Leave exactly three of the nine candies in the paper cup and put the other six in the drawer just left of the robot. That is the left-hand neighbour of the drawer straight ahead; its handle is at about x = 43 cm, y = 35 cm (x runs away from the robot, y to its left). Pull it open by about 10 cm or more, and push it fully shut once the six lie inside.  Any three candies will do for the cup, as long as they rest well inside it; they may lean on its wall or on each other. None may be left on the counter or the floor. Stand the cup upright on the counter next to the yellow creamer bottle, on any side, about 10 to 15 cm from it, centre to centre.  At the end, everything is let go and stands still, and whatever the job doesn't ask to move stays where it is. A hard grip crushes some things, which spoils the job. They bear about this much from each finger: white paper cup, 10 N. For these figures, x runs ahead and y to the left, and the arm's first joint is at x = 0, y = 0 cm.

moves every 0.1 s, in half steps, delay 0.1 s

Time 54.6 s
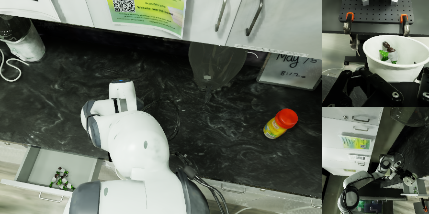C564 R472731299504576435400502496077e491600256

R600490518485474496500
R583492518488480496500
R584492520487480495500
R590492521488478494500
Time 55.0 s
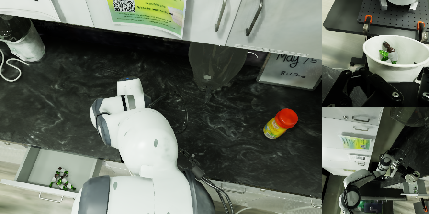C564 R484729299512572432401501484077e494601257

R602492521485474493500
R584494520488480494500
R585496521488482494500
R591496522488480494500
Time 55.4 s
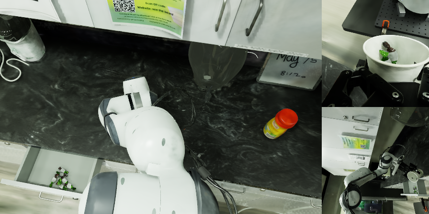C564 R496729300521569430404501472077e496603258

R604494523487476492500
R585496521488482494500
R587496520488482494500
R592496521489480491500
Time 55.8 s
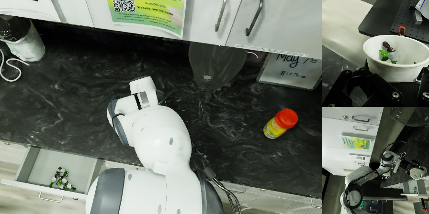C564 R508728300529565430407500462077e498604259

R604496523488476489500
R585498521489482491500
R586498523489482491500
R592498524489480491500
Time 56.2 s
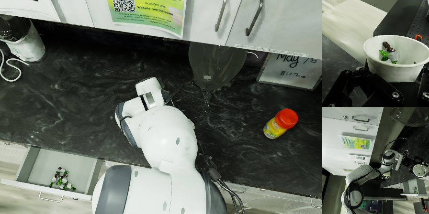C564 R520728301538562431412500452077e499605260

R605498525488476489500
R586498523490482490500
R588500522490482490500
R593500525490480490500
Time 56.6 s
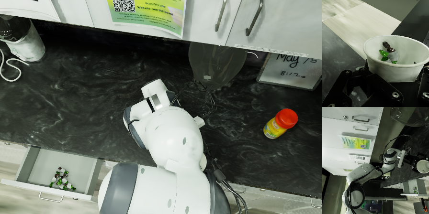C564 R532727302546558433418499443077e501607261

R604500527491476487500
R586502526492480488500
R587506527493480490500
R592508531495478489500
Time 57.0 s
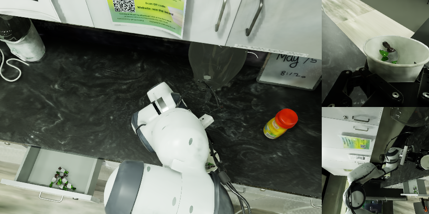C564 R544727303555552435425499434077e503608261

R604508535495474489500
R586510533496480491500
R588512532496478491500
R592512534496476488500
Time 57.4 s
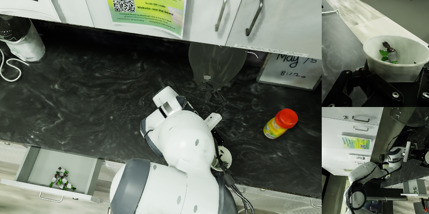C564 R556726304564548440432498426077e505609261

R604512537496472488500
R585514531498478490500
R588516532498476490500
R592516534496474488500
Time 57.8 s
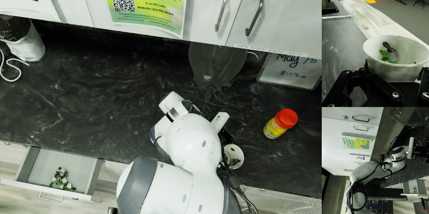C564 R568727307573543446441498419077e507610262

R602516539495470486500
R582514533498476490500
R584516534499474488500
R588516539498470487500
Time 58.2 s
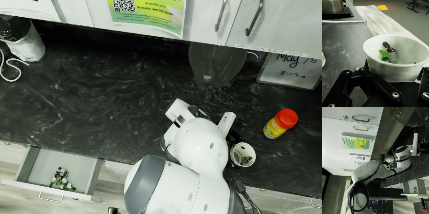C564 R580728309581538455452498412077e510612262

R600518543499466484500
R605522542497464482500
R599526541499464484500
R587526542500468486500
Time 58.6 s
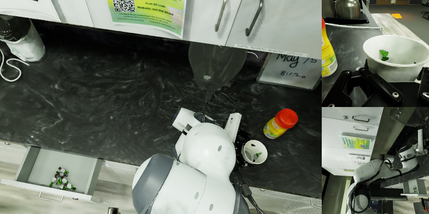C564 R593729312589532467466497406077e513614262

R566522539504476488500
R556520542506478488500
R548518542506480488500
R546518541508480490500
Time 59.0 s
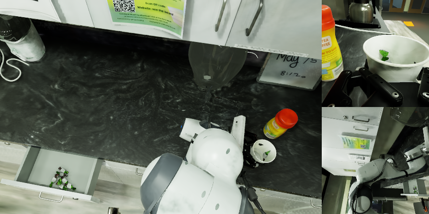C564 R602731314594527478478496403077e516617262

R541518538508482490500
R537518535509486492500
R533516533509486492500
R531516534510488493500
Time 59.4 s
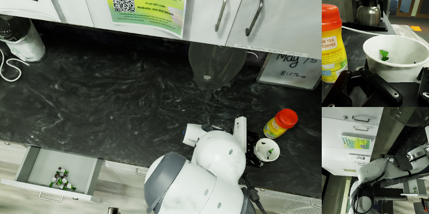C564 R607732316596523484485495401077e517619263

R533516533510488493500
R532516532508488494500
R525514529508490494500
R521514527509492496500
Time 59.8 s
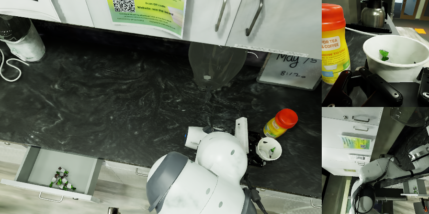C564 R609733317597522488489495401077e518620263

R515512526509494496500
R514512527510494498500
R513510525510496498500
R513510525510496498500
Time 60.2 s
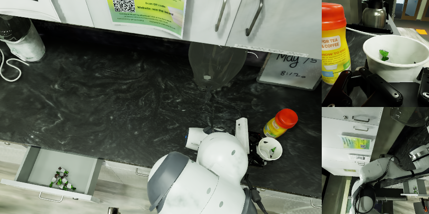C564 R610733318597521489490496401077e518620263

R512510521508496497500
R507508514
R504506509
R499500506
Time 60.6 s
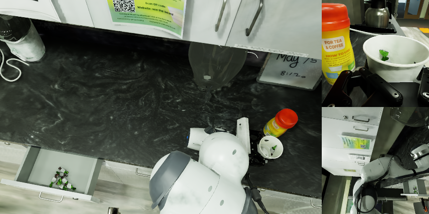C564 R612735320597521492492500400077e519622264

R498496504
R497496499
R498496497
R499496496
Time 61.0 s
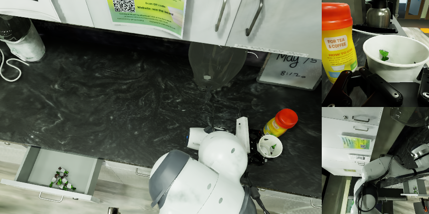C564 R612735321598520492492500400077e519623265

R499496496
R498496497
R498496497
R498496497
R498496497
R498506497
R496512498
R496518498
R495524496
R496524498
R496526498
R498526501
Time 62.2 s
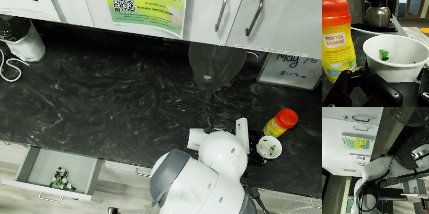C564 R611736320598521492492500400077e519623265

R499522503
R502518503
R502514503
R503510505
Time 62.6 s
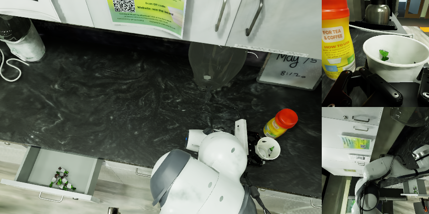C564 R611738320597521492492499400077e519624266

R503508505
R505508507
R505508507
R505508507
R503506505
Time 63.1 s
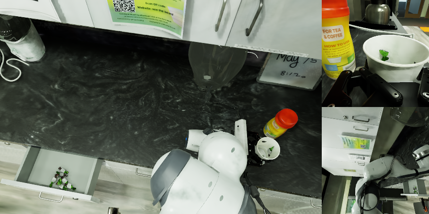C564 R611739320597521492492500400077e520625266

R501506502
R500504500
R499504498
R499504498
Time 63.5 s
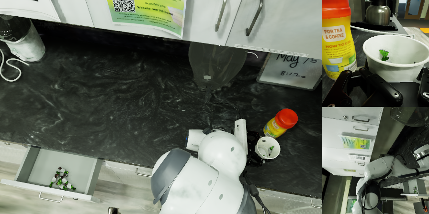C564 R611739321598520492492500400077e520625267

R499504498
R499504498
R499504498
R499504498
R499504498
R499504498
R499504498
R499504498499500503512
R499502498499500503512
R500502500499500503511
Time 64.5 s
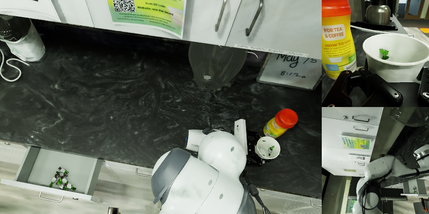C564 R611740321598520492492500400082e520626267

R503494501
R504488502
R504486502
R503488501
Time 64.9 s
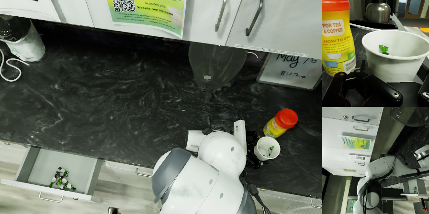C564 R611741321598521492492499400089e520626267

R502490499
R499492498
R498494497
R496496498
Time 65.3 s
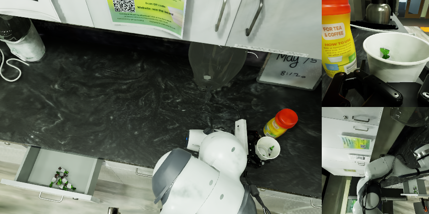C564 R612740321597521492492500400089e520626267

R481498496
R465500495
R442498497
R422492500
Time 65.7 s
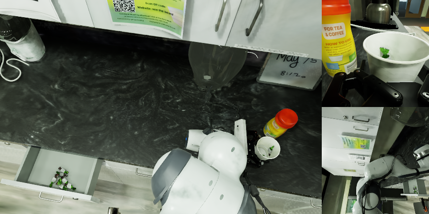C564 R610740321597522493493500400089e519625267

R406478502
R398466500
R420466497500502493500
R421438494500504493500
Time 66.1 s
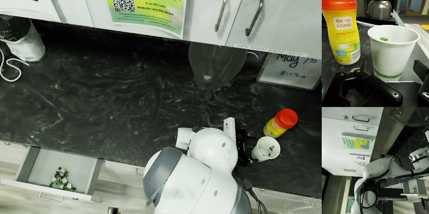C564 R598740323597524493493499400089e516622267

R421414491501504494500
R418380491501504494500
R418354491501502494500
R440382488498502494500
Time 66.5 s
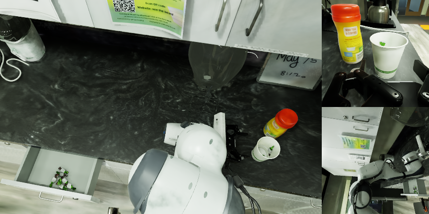C564 R588730324597523493493500400089e510615265

R461420483497502495500
R481462479497502495500
R490488482495502496500
R494498487495502496500
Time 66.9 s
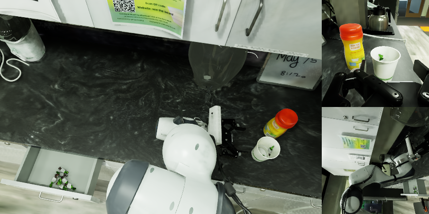C564 R582718324597523493493501400089e503606259

R496498491
R498494494
R498496497
R496496501
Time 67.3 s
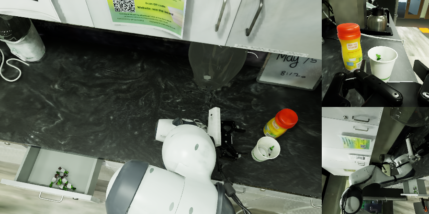C564 R582718322597522493492500400089e503606259

R497498502
hold
hold
hold
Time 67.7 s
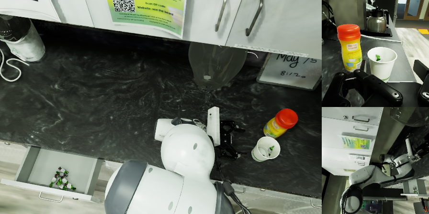C564 R582717322598521492492499400089e503606259

hold
R477512513503498505500e495500503
R412538549515492519500e480498509
R308572592529482538500e455494516
R326564582528484534500e459494514
R237582598537480550500e438490516
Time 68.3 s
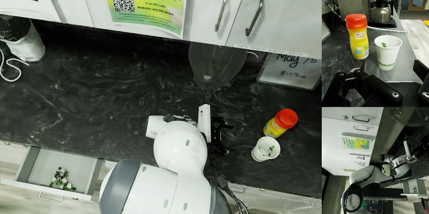C564 R568723330595530498496504400089e500606260

R312558562529486538500e456490506
R208576566537482560500e435484504
R286552542528488544500e453486499
R165562530534486567500e426480495
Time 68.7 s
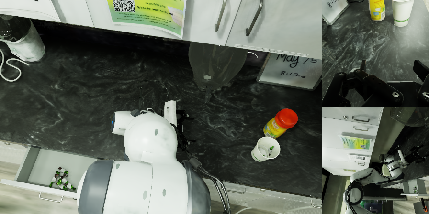C564 R530734342585551512503518402089e492605263

R253538513525490551500e444482490
R140542482527488571500e423476483
R244522478519494552500e443478481
R147520433517494571500e424476475
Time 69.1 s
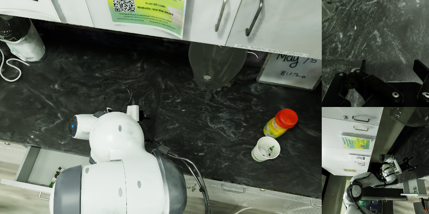C564 R483743344565572524503530405089e482604264

R254506444514498551500e447480476
R177500396510498566500e431476467
R280492419507500549500e452480470
R226484371502500559500e442478462
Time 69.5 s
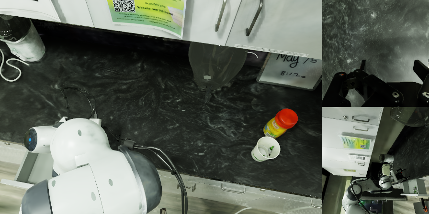C564 R436746333540587529496533406089e472602262

R319482407502502542500e461480469
R290476373497504548500e455480463
R303472364493504546500e457480462
R336472380494504541500e465482463
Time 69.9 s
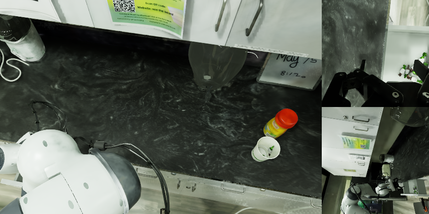C564 R402745315517595527489529405089e465601260

R403476424498504526500e477484470
R462482470502506513500
R494486499503506508500
R504490509503506508500
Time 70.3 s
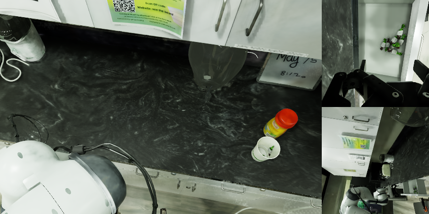C564 R385743302506597524486525404089e461600257

R504490509503504505500
R503490508503504505500
R505490507503504505500
R503492505
